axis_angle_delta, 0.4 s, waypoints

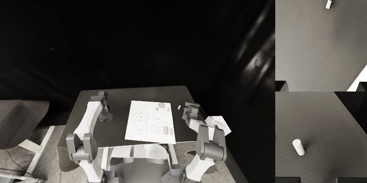R 438 -379 36, 77 -23 -60, -29 -96 0, 10. L 341 242 145, 18 8 -98, 43 -90 0, 32. Camera -58 20 865, 70 0 -72, -2 -100 -2

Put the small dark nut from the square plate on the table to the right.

right position: -0.4 -0.7 -0.9; rotation: -0.62 -0.49 -0.61 0.9; gripper: 0.0
left position: 0.0 0.0 0.0; gripper: 3.2
